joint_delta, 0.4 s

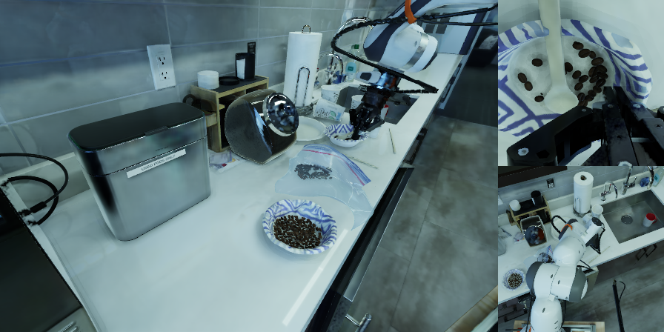R joints -14 27 -3 -108 25 125 -122, 586 -103 40, -3 35 -93, -100 3 5, 5. Camera 81 566 402, 75 -38 -54, -44 -90 1

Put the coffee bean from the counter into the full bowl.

R498513501512518521484515
